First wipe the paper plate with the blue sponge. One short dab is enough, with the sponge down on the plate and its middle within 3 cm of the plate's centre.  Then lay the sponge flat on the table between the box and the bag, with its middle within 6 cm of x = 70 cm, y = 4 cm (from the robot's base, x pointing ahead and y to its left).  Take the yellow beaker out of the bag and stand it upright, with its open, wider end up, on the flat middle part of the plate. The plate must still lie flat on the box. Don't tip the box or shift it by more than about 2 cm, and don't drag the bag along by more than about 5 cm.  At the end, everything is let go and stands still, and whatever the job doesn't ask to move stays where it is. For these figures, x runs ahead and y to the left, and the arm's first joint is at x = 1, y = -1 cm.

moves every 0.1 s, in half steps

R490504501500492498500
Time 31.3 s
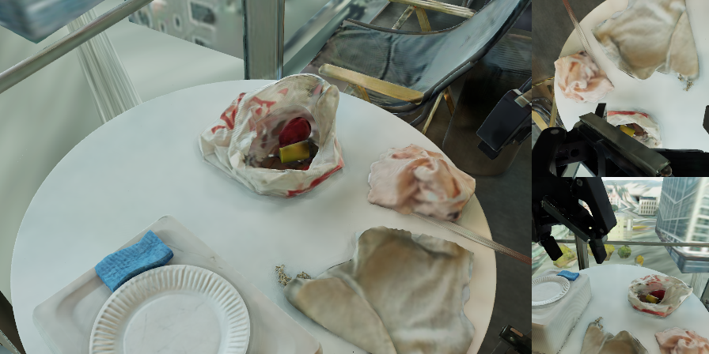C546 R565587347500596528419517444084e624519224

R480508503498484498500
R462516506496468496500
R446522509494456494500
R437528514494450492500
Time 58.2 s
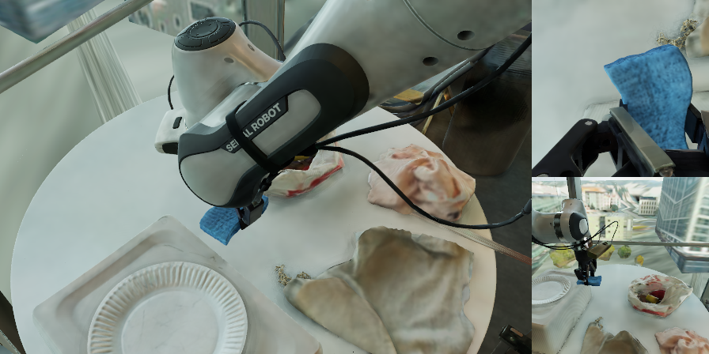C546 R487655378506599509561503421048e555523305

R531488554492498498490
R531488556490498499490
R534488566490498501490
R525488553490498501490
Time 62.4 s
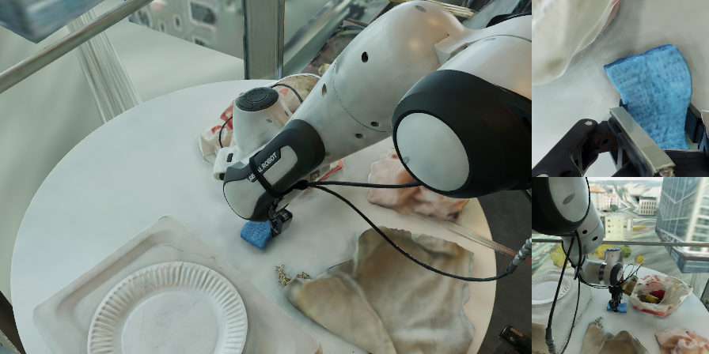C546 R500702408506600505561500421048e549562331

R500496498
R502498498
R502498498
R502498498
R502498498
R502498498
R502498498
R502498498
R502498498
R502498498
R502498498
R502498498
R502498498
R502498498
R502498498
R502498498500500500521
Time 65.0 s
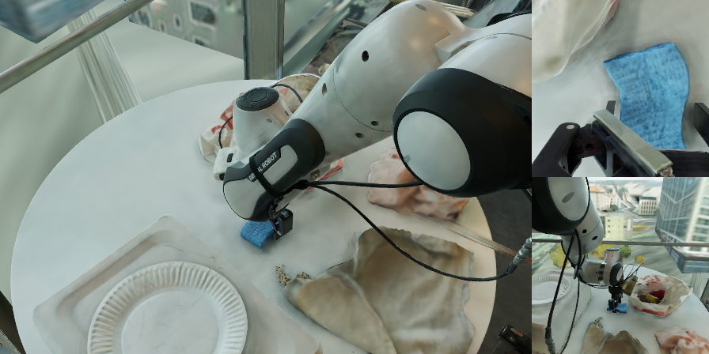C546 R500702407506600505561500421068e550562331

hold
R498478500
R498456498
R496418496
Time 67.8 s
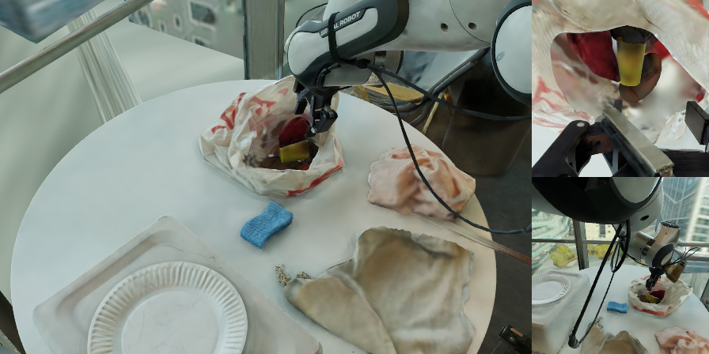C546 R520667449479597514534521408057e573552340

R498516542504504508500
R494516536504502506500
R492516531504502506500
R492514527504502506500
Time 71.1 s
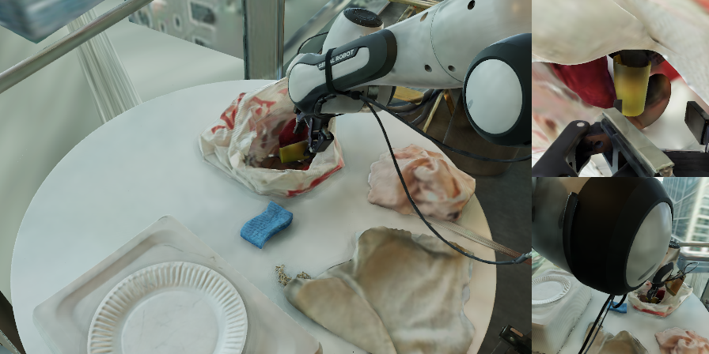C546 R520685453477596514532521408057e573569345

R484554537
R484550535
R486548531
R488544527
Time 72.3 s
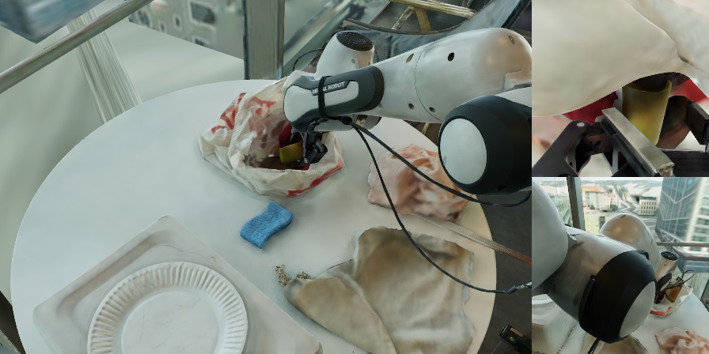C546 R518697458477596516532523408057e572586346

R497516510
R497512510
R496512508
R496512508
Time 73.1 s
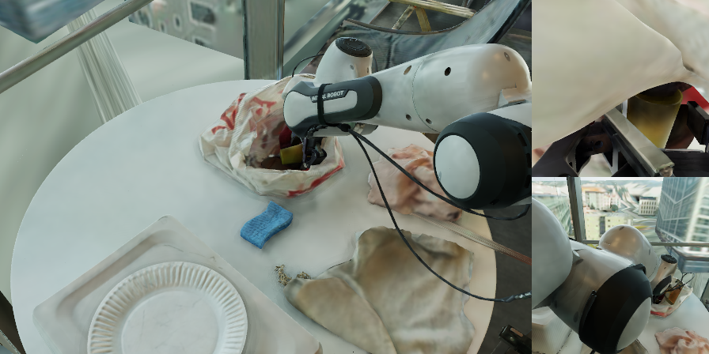C546 R518700458476596515532523408057e572591345

R497486510
R498490504
R500496500
hold
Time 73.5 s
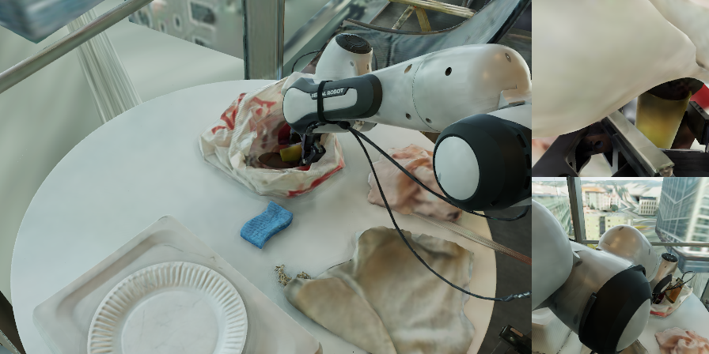C546 R517699459476596516532524408057e571592345

hold
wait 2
R502504494500500498460
R504508492500500498460
R502506492500500500460
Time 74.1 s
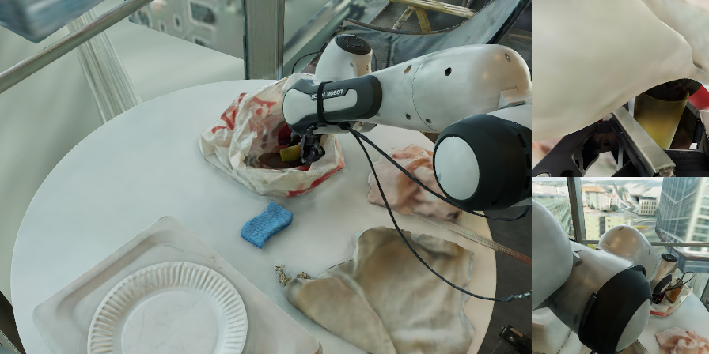C546 R517699459476596516532523408046e571592345

R502504494500500500460
R502502496500500500460
R502502496500500500460
R502502496500500500460
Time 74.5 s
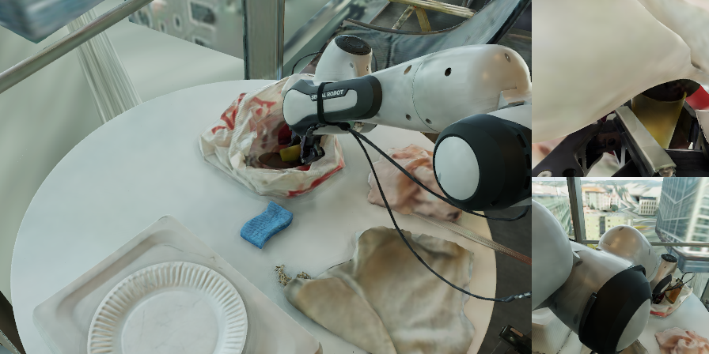C546 R517700459476596516532523408041e571592345

R502502496
R502500496
hold
hold
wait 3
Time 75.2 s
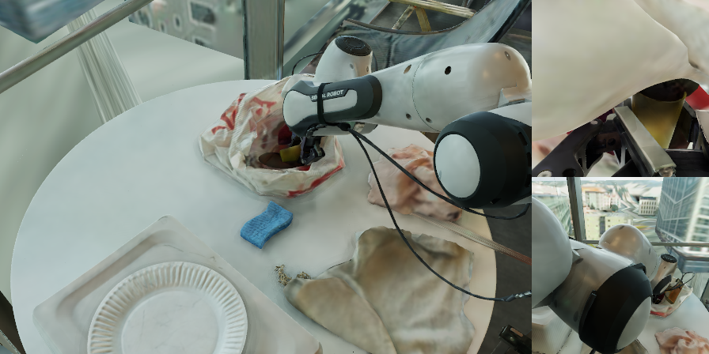C546 R517700458476596516532523408041e571591345

hold
hold
hold
hold
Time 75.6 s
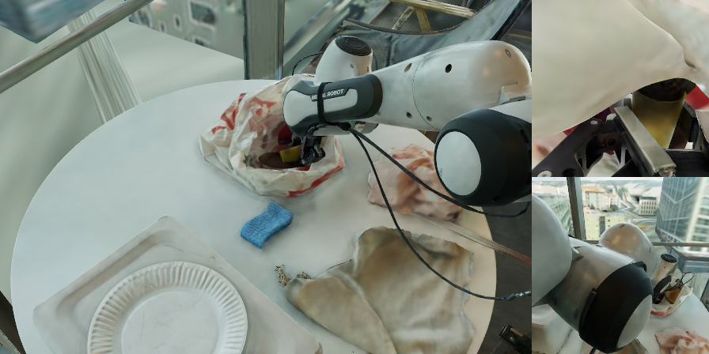C546 R518700458476596516532523408041e572590346

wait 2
R502476496
R504452492
R505408480
R506368472
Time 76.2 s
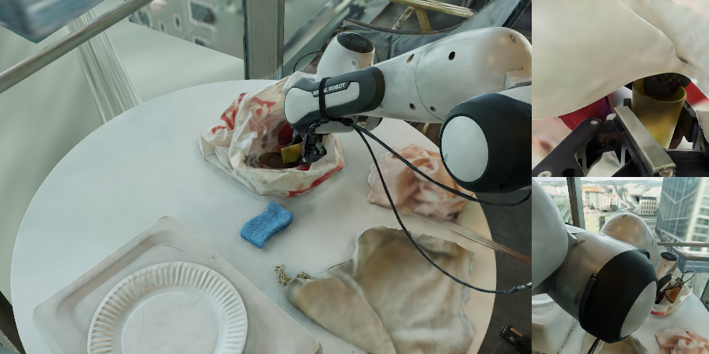C546 R518695457476596516532524408041e572583346

R503346454490512507490
R502342436479522511490
R502362424471532516490
R499386416465538516490
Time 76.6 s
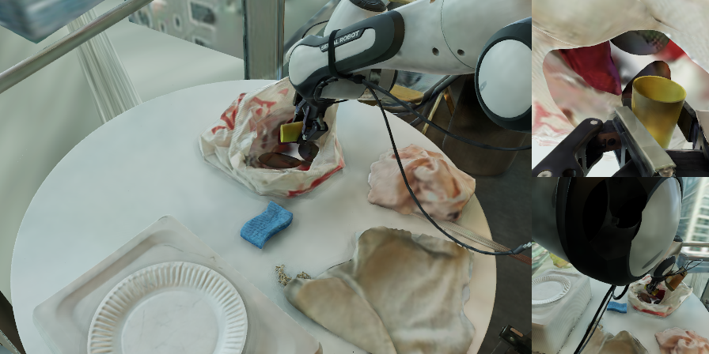C546 R517677453473595513523520405041e574564345

R495406412461540516490
R489418414459540516490
R481426415459540516490
R477428419459542514490
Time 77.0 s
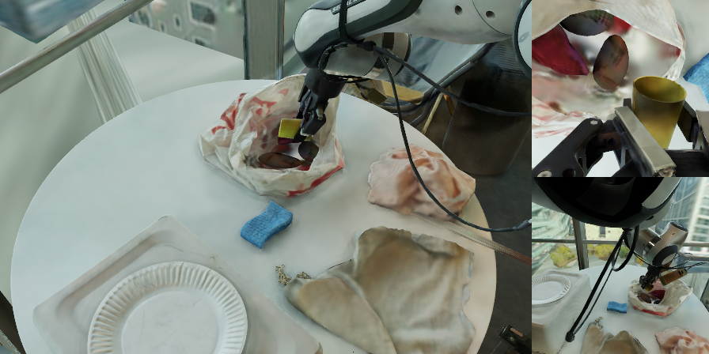C546 R515665440467594500500500400041e577550341

R471434418459542514490
R467436418459542514490
R463440416459540512490
R463442416457540511490
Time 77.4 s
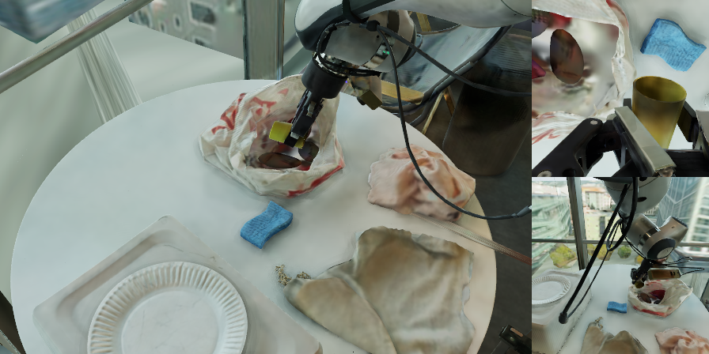C546 R510659427460591489480479404041e578543337

R461442418456538509490
R459442418456538509490
R459440420456538507490
R459440420454538507490
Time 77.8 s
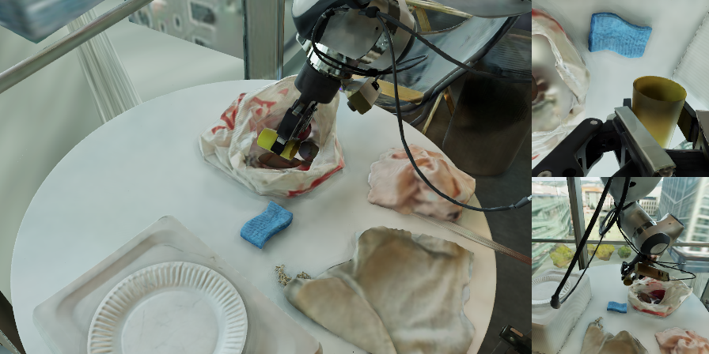C546 R504653414455586477464459416041e579538334

R459440420454538505490
R459440422454536503490
R459440422454534499490
R459442422452534497490
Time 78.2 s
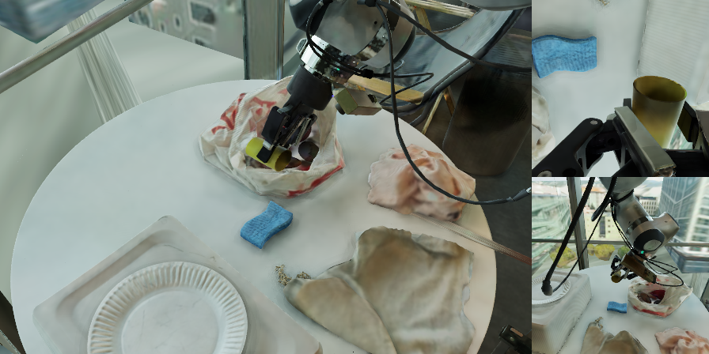C546 R499648402450580467450442435041e579534332

R457442422452532495490
R456446424452532495490
R454448425451530493490
R452450425451530493490
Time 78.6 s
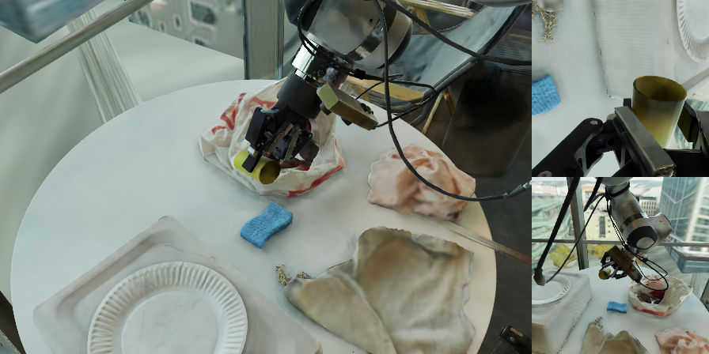C546 R493644389447573456439431460041e578531329

R451454423449528491490
R451456423449528491490
R452458425449528489490
R452460425449528489490
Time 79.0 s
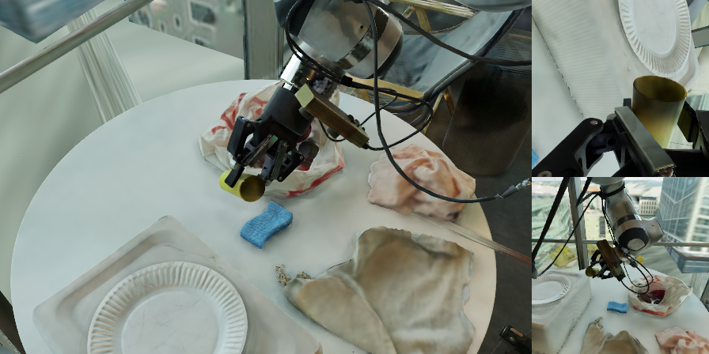C546 R488641377445565447432429483041e577531328

R452462425449526489490
R452464425449526489490
R452468425449526487490
R452470425449526487490
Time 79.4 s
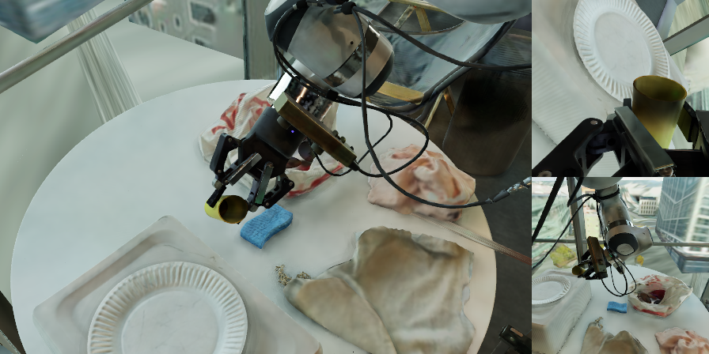C546 R481640362442553438426434513041e576530328

R450474425449524487490
R450476427449522487490
R448480427447520485490
R446484429447518483490
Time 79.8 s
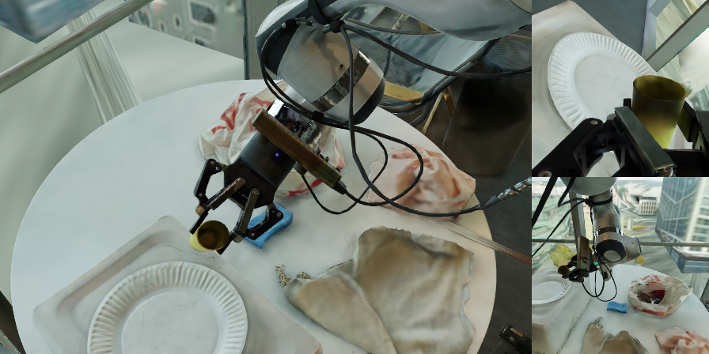C546 R476639349440542432423447535041e574530327

R444488431447516483490
R442490431445514481490
R442494433445512481490
R440496435445510481490
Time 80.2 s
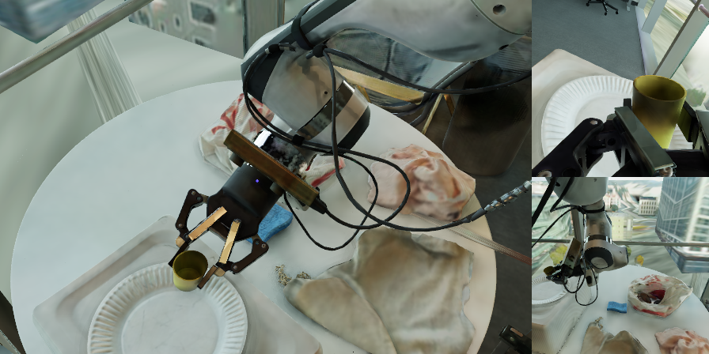C546 R470640335440532427420467551041e571533328

R445510445449508483490
R449520457455508487490
R459514480468506494490
R466520500478506497490
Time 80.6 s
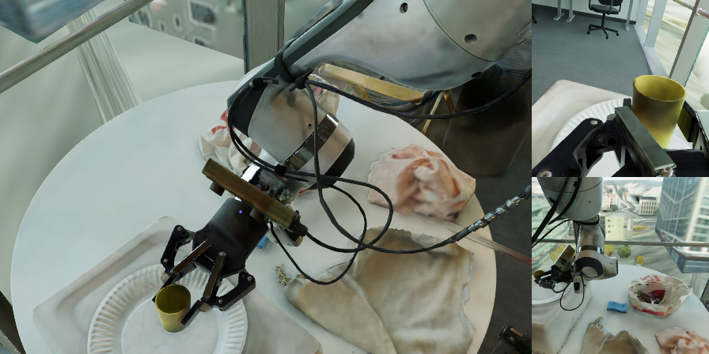C546 R466645325441524423419484557041e568538330

R469520514484506501490
R469520522486506503490
R467518524488504503490
R469518526492504502490
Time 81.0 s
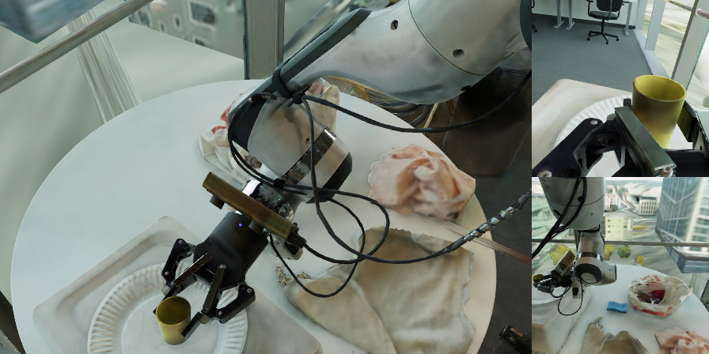C546 R466649323440521423420487558041e567541332

R470514528492504502490
R472514528494504502490
R472514528496502502490
R474516528
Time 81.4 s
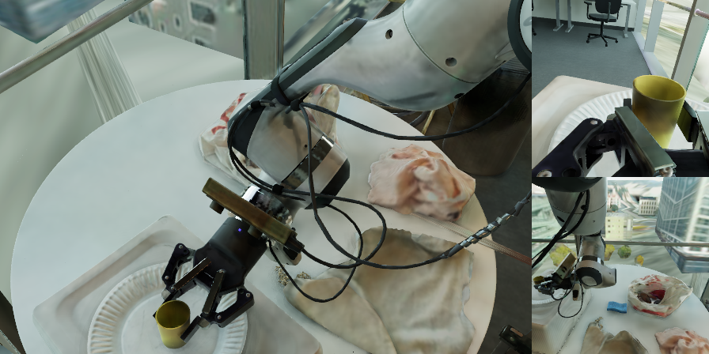C546 R466651324440520423420488559041e566544333

R474518528
R475514525
R477510525
R477506525
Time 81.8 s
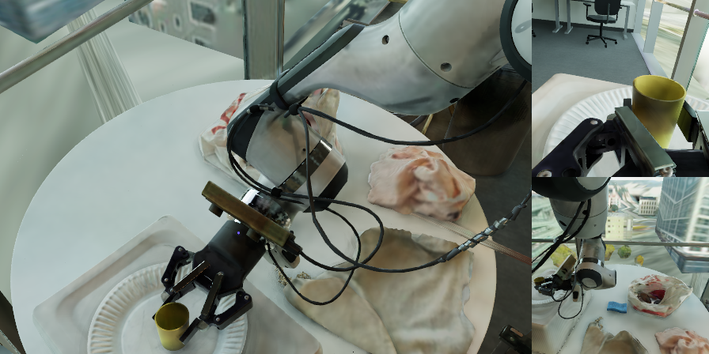C546 R465653324440519423420489559041e566545334

R479504525
R479504525
R481502523
R483498519
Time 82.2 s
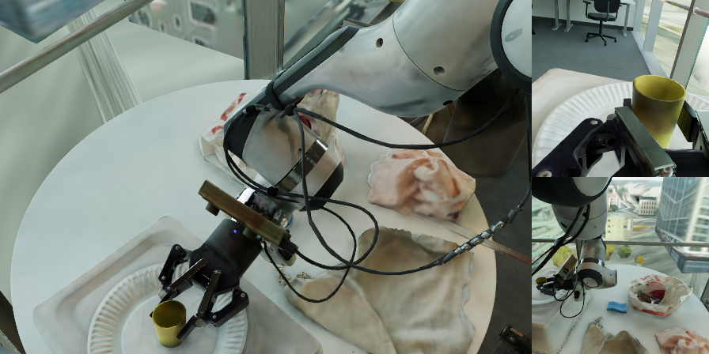C546 R463654326440520423420488559041e564547334

R489494513
R494494508
R498494504
R500494500
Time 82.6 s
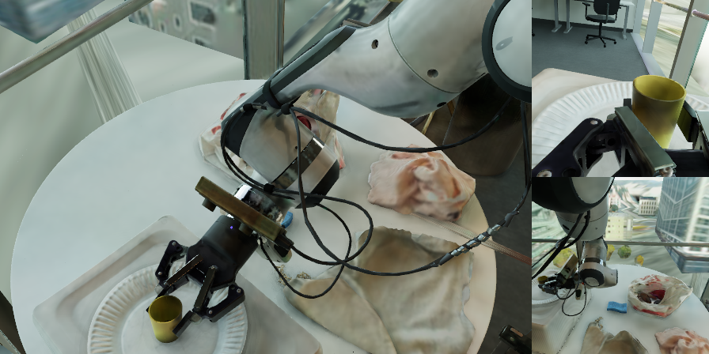C546 R462654327440519423420488559041e564548334

R502496498
R502496498
hold
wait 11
R502498500500502502529
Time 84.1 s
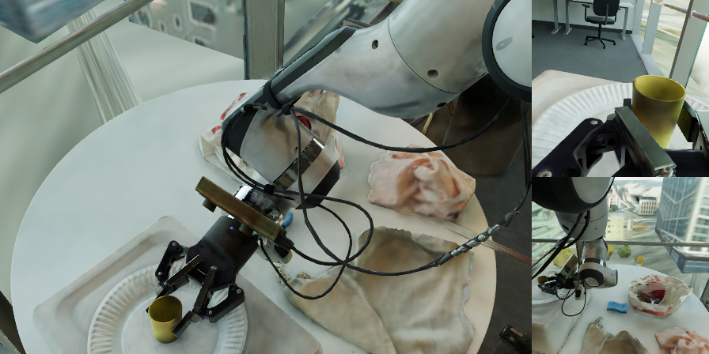C546 R462653327439518423420488559041e564548334

R502498500500502502529
R502498500500500502529
R502500500502500502522
R500500500502500502514
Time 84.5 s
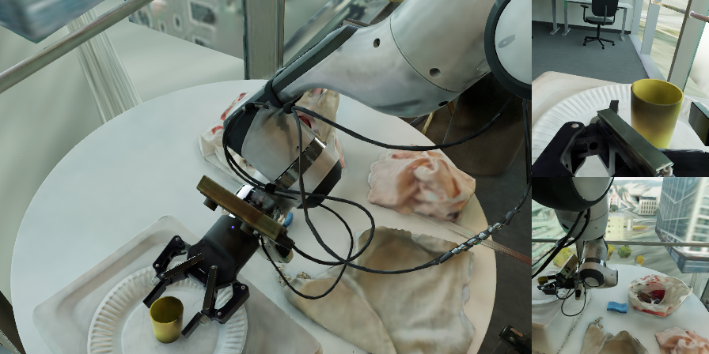C546 R462653327439518423421488560064e564548334

R500502500502500502506
hold
hold
hold
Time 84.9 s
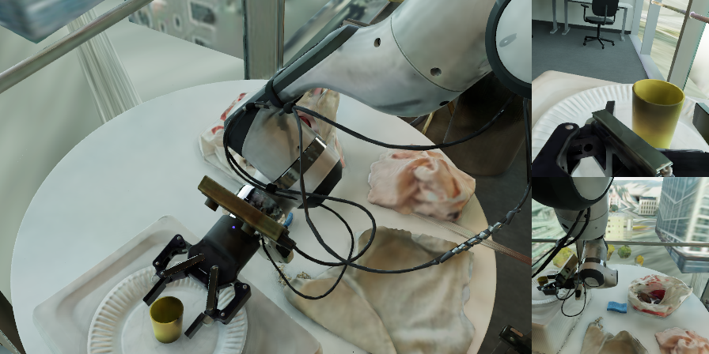C546 R463653327439518423421487560070e564548334

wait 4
R513496519
R526490537
R543476558500500498507
R556464569500498498507
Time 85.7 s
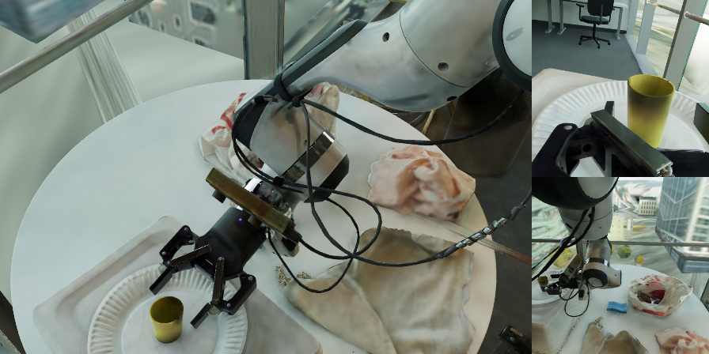C546 R465652332437518425422487562074e567547335

R551466557500494498506
R551442553500494496505
R547418545498492494505
R540414536498492494506
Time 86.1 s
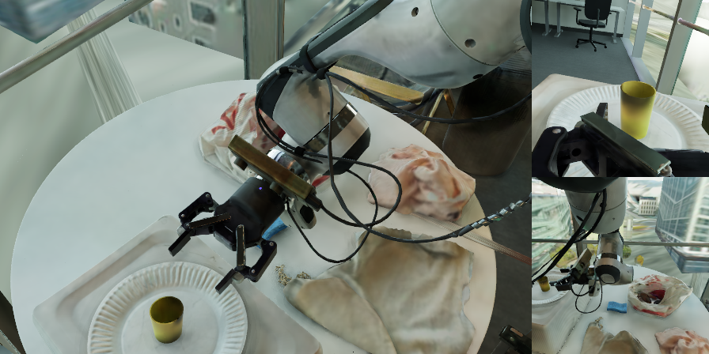C546 R471643341436516425423485563082e572543335

R536418528500492494500
R527446514502492492500
R522474503500492492500
R518494493500492492500
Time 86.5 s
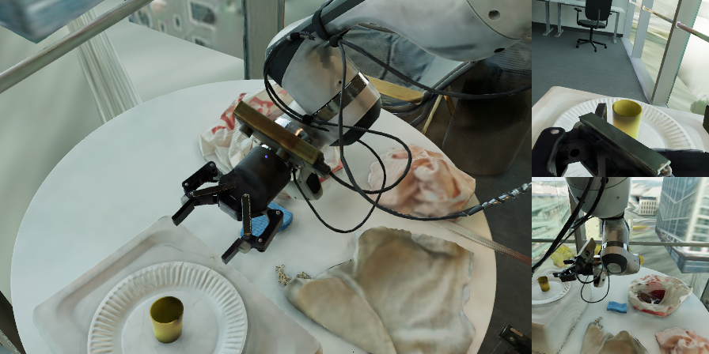C546 R473634345436517425423485562084e574538333

R517504489498492492500
R516506491498492492500
R516506493498494494500
R512504497498494494500
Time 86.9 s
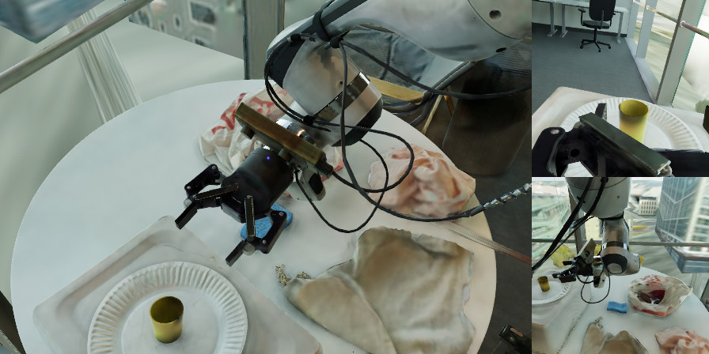C546 R475634343438518424422487561084e574538333

R506502498
hold
R496498502
R496498504
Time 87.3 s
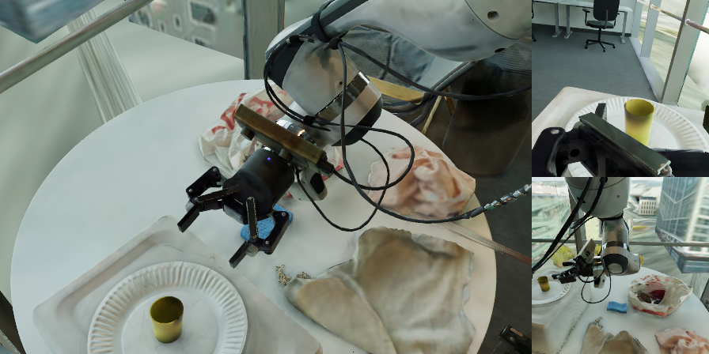C546 R475634343439518423421488560084e574538333

R496498504
hold
hold
hold
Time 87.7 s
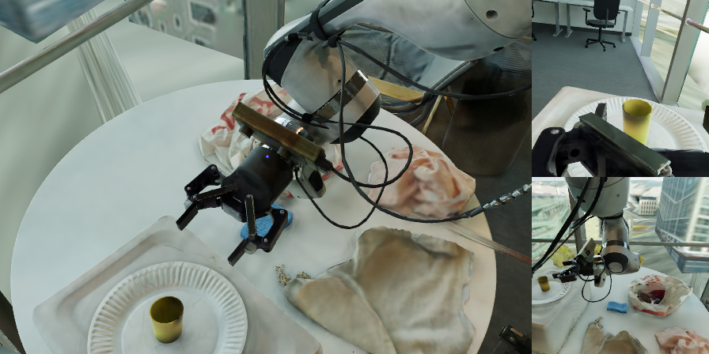C546 R475634343439518423420488559084e573538333

hold
hold
hold
hold
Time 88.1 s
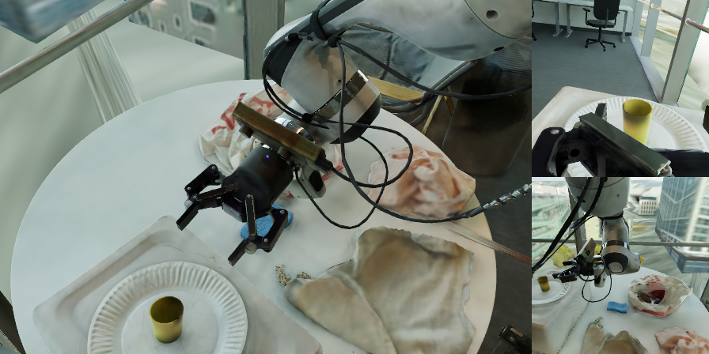C546 R475634343439518423420488559084e573538333

hold
hold
hold
hold
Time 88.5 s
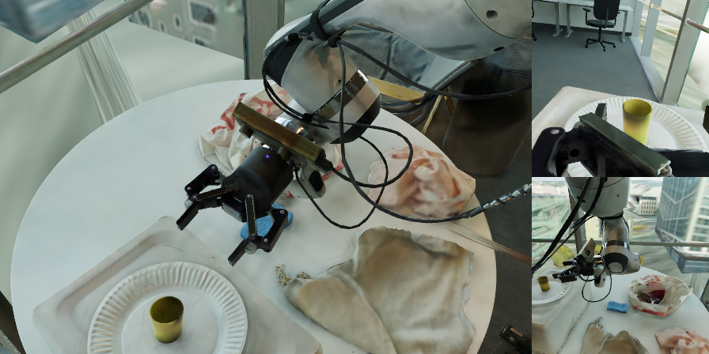C546 R475634343439518423420488559084e573538333

hold
hold
hold
hold
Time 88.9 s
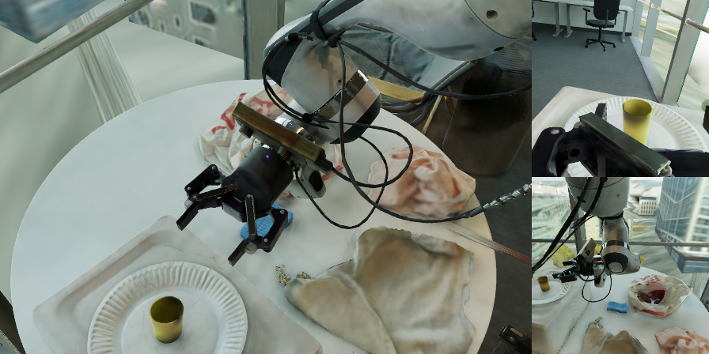C546 R475634343439518423420488559084e573538333

done
